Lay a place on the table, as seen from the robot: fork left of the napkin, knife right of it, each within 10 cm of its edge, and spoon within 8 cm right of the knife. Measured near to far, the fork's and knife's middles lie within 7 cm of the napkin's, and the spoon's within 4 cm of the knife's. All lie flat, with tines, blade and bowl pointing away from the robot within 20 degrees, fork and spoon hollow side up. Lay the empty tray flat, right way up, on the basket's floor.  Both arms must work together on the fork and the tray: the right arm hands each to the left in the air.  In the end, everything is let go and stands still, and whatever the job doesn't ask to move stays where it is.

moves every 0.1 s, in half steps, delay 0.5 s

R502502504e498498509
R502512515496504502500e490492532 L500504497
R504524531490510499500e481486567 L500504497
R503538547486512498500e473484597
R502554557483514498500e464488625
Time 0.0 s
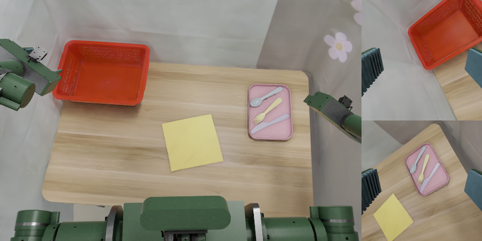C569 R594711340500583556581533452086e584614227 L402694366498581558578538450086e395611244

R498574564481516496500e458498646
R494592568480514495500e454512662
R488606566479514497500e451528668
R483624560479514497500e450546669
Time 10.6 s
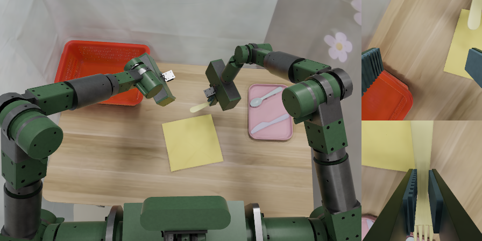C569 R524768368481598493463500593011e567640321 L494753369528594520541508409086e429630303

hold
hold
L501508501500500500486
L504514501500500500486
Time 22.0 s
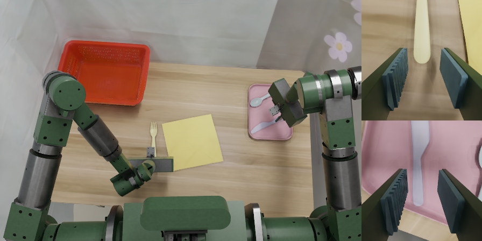C569 R587783361499600501459499591030e575638321 L471789320500594534600499502033e431656328

L501494499
R501502499 L501496499
L499496499
R503500500 L499494499
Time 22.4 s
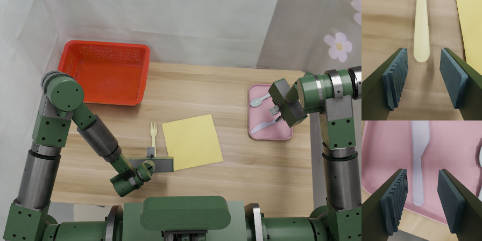C569 R587783361499600501459499591030e575638321 L471788320500594534600499502033e431655328

L501494499
hold
R503502500
R504502498
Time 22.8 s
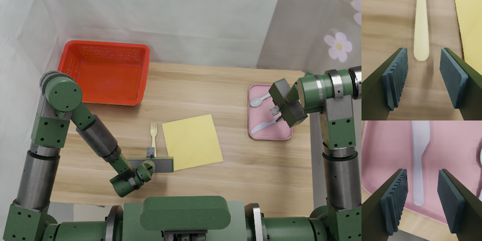C569 R587783361499600501459499591030e575638321 L471787319500594534600499502033e430654327

R504502498
R506502500
hold
Re490502499
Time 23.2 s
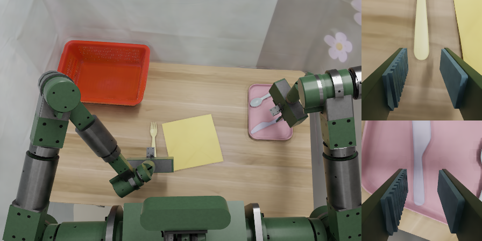C569 R587783361499600501459499591030e576638321 L471786319500594534600499502033e430653327

Re490500499
hold
hold
hold
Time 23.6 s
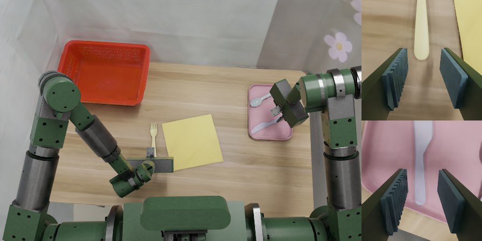C569 R588783361499600501459499591030e576638322 L471786319500594534600499502033e430653327

hold
hold
hold
R499508499
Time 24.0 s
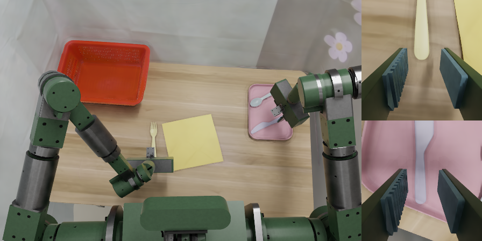C569 R589783361499600501459499591030e576638322 L471786319500594534600499502033e430653327

R500518497
R501524499
R500524497
R500524497501498499500
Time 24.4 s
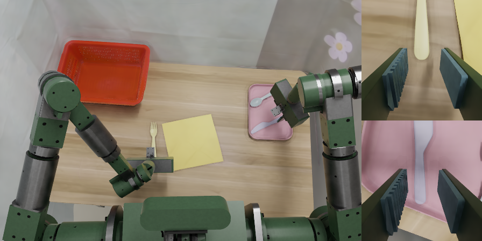C569 R588783361499600501459499591030e576639322 L471786319500594534600499502033e430653327

R500524497
R500524497
R501524499
R500520500
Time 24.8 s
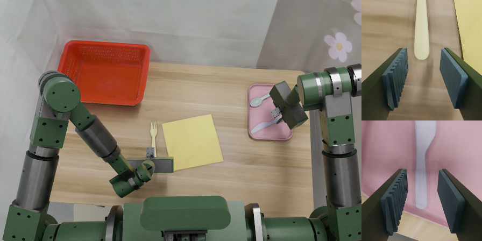C569 R588788360499600501459499591030e576641324 L471786319500594534600499502033e430653327

R500516500
R499512499
R500508500
R500504500500500500470
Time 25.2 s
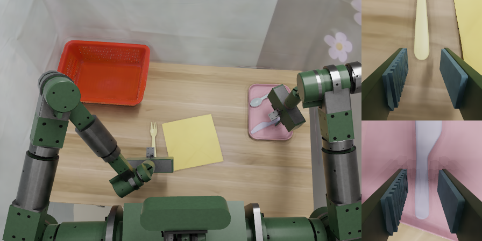C569 R589793360500600501458499591030e578644327 L471786319500594534600499502033e430653327

R500502500500500500470
R499500501500500500485
R500496500500500500487
R500498500500500500487
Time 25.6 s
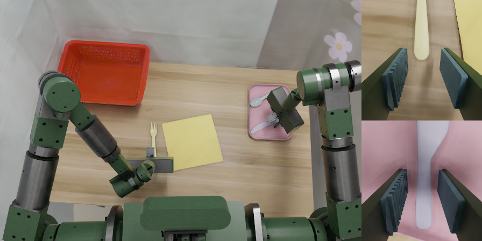C569 R589795360500600501458499591030e579645329 L471786319500594534600499502033e430653327

R500500500500500500487
R500490500
R500480500
R500478500
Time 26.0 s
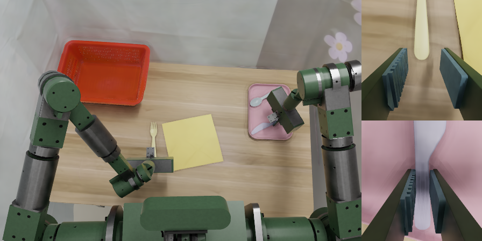C569 R589795359500600501458499591014e579645329 L471786319500594534600499502033e430653327

R500476500
R500476500
R499474501
R500474503
R501476501
R500486500
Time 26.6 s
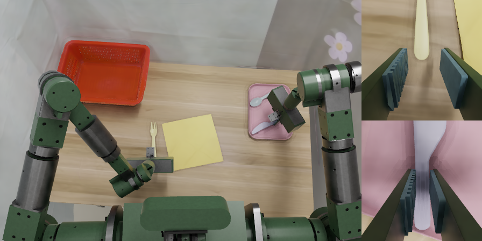C569 R588792359500600500458500591014e578643327 L471786319500594534600499502033e430653327

hold
hold
hold
hold
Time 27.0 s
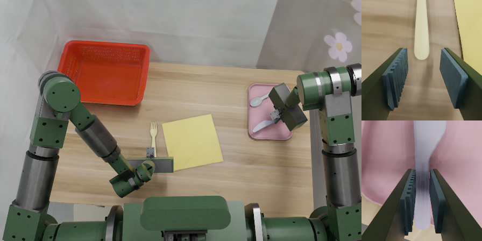C569 R588786359500600500458500591014e576640324 L471786319500594534600499502033e430653327

R491500495500512500490
R480502489500524500490
R477502490500528500490
R475500488500528500490
R477500487500528500490
R477500487500528500490e486498492
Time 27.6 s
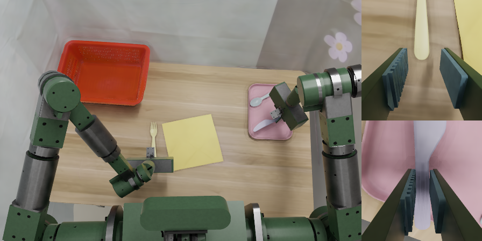C569 R588786359500600500461500592014e574639322 L471786319500594534600499502033e430653327

R475500488500528500490e488496492
R475500488500526500490
R475502488500526500490
R477502487500528500490
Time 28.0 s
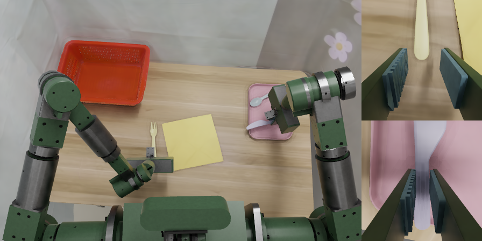C569 R583786356500600500482500598014e569639321 L471786319500594534600499502033e430653327

R477500487500528500490
R475500488500528500490e490496491
R475500488500528500490e494496492
R477500487500526500490
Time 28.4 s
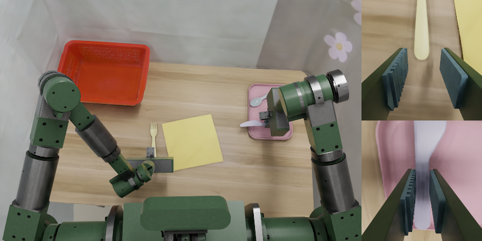C569 R578786353500600500504500600014e565639319 L471786319500594534600499502033e430653327

R477500487500526500490
R475500488500528500490
R477500490500528500490e491496492
R478502488500528500490e500494494
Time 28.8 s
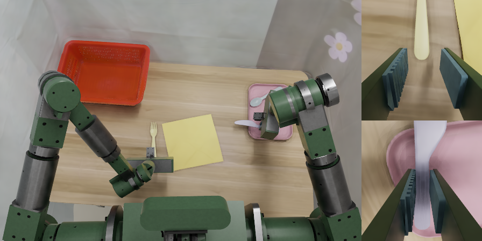C569 R573786350500600500526500597014e560639316 L471786319500594534600499502033e430653327

R475500488500526500490
R475500488500526500490
R475500488500528500490e490498491
R477502487500528500490e497496492
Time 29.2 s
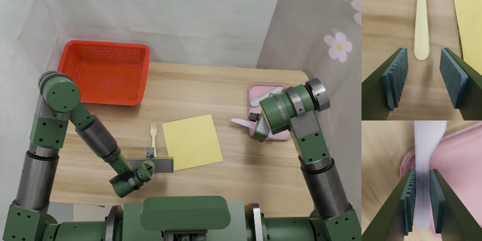C569 R567787348500600500546500589014e555639314 L471786319500594534600499502033e430653327

R477500487500526500490
R477500487500528500490
R475500488500528500490e493498490
R475500488500528500490e497496492
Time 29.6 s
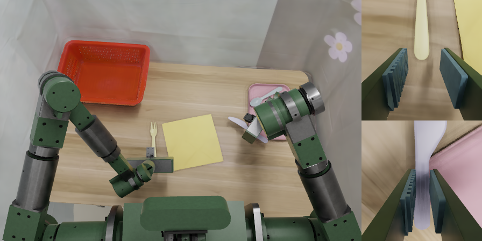C569 R562787345500600500564501577014e552639311 L471786319500594534600499502033e430653327

R475502488500526500490
R475502488501528499490
R477500487501526499490e491498489
R477500487500526500490e503494494
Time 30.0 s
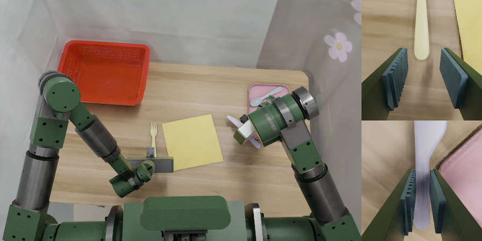C569 R557787342500600499579501561014e549639309 L471786319500594534600499502033e430653327

R477500490499526501490
R477500487500528500490
R475500488500528500490
R477500490500526500490
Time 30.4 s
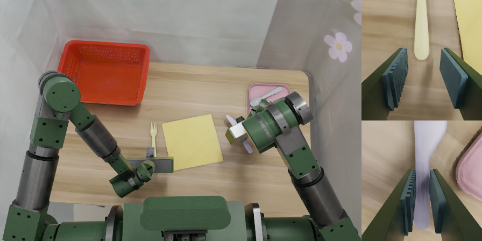C569 R552787339500600500590500543014e546638306 L471786319500594534600499502033e430653327

R477504487500528500490
R477506487500530500490
R483514492500518500490
R490522496500506500490
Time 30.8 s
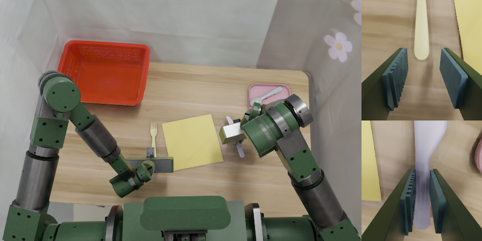C569 R547787337500600499598500522014e546638305 L471786319500594534600499502033e430653327

R496524499
R499526499
R500516500e517508523
R500510500e518504519
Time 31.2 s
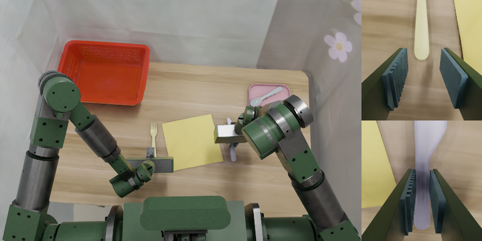C569 R543788335500600500600500503014e545638305 L471786319500594534600499502033e430653327

R500512500
R499512499
R500510500
R500506500
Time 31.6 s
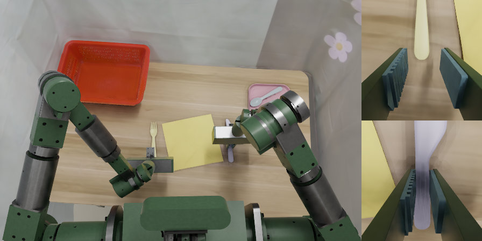C569 R542793335500600500600500502014e546641309 L471786319500594534600499502033e430653327

hold
R500500500500500500514
R500500500500500500511
R500500500500500500505
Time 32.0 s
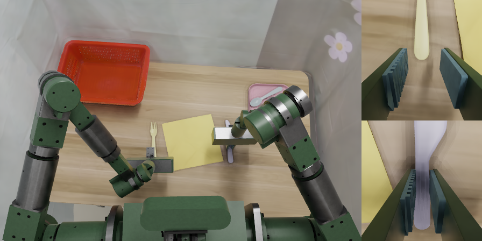C569 R542795335500600500600500502014e548642312 L471786319500594534600499502033e430653327

hold
hold
hold
R500492500
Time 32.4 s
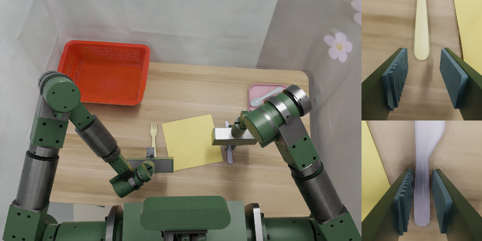C569 R542795335500600500600500502026e548642312 L471786319500594534600499502033e430653327

R500482500
R500476500
R500476500
R500476503
R500476503
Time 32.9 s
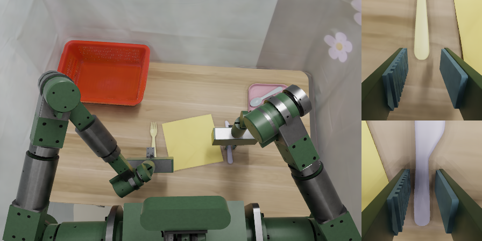C569 R542795334500600499600500502025e548642311 L471786319500594534600499502033e430653327

R500478500
R500478500
R500488500
hold
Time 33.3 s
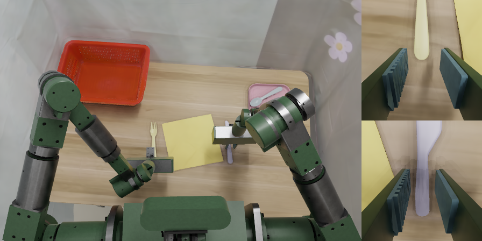C569 R542790334500600499600500502025e548639308 L471786319500594534600499502033e430653327

hold
hold
R499498501500498500500e503498500
R500498506501494501500e504498501
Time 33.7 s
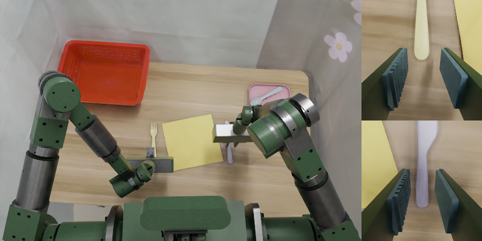C569 R542786335500600500600500502025e548636305 L471786319500594534600499502033e430653327

R502498510501490501500e506500505
R499498516500486503500e509502508
R499498521500480503500e510502512
R501496525500476503500e513502515
R503496530500470503500e518502516
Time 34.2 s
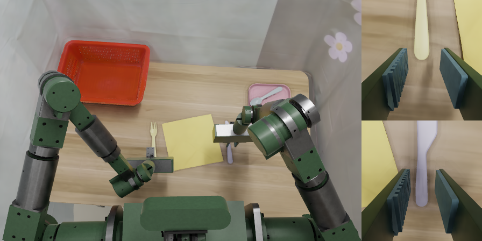C569 R542786335500600500600500505025e548636305 L471786319500594534600499502033e430653327

R504496534500468503500e521504519
R507496537500466503500e522504520
R509496541503462503500e524504522
R512496543503460503500e525504523
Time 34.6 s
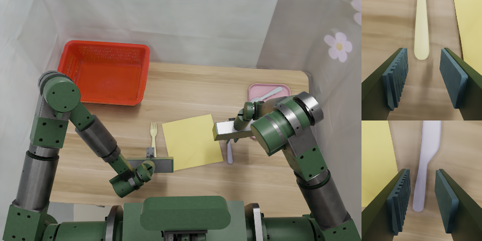C569 R542785339498600501598502519025e550636306 L471786319500594534600499502033e430653327

R514496543503458503500e526506524
R520496546503454503500e528508526
R523496546501454501500e528508526
R527498547503454500500e529510527
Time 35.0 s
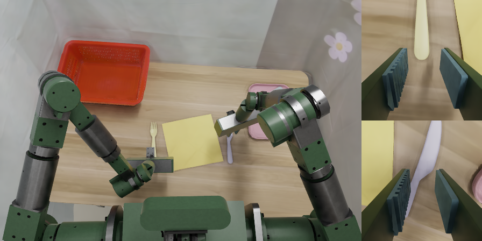C569 R543784347496600501590503544025e555637311 L471786319500594534600499502033e430653327

R532498548504452501500e531510526
R533498547503452500500e531512526
R539500547503454500500e531512526
R543502545503454500500e529514524
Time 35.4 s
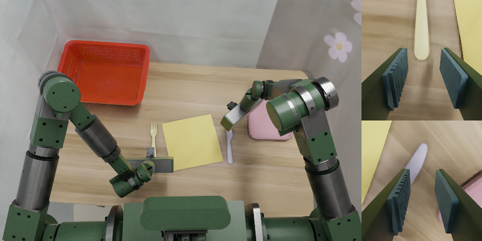C569 R547783357494600501569504572025e560638316 L471786319500594534600499502033e430653327

R544502544503456497500e531514523
R546502542503454497500e531514523
R547502538503456497500e529514521
R548502536503460497500e528514520
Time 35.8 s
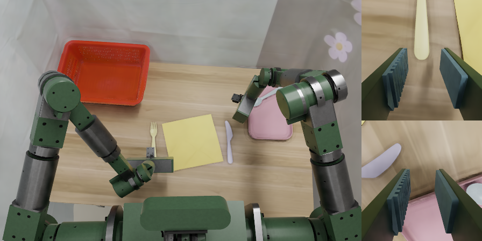C569 R554783367493600501538501593025e566641321 L471786319500594534600499502033e430653327

R548504533501460496500e526514519
R548504531500462497500e526514519
R546504526500464497500e525512515
R545504522501468496500e523512513
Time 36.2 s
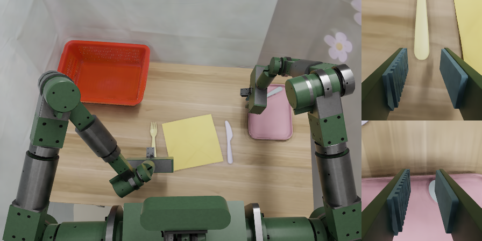C569 R564783376495600502504499600025e572644326 L471786319500594534600499502033e430653327

R539504520500472497500e519510512
R536502517500476497500e516510509
R532502513500480497500e514508508
R523502510500484497500e512506508
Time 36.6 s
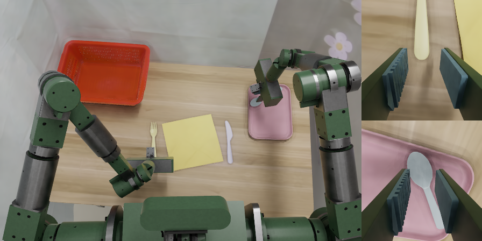C569 R574783382497600501475498597025e578646329 L471786319500594534600499502033e430653327

R517502508500488497500e509506505
R512502505499492499500e504504504
R506500503e501502501
hold
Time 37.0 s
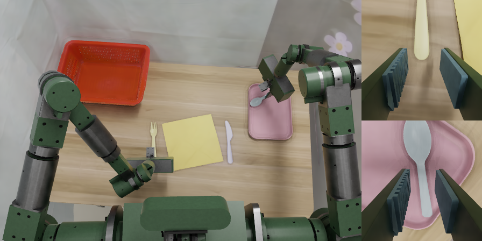C569 R581784386499600501457499590025e581648331 L471786319500594534600499502033e430653327

hold
hold
hold
R501510501
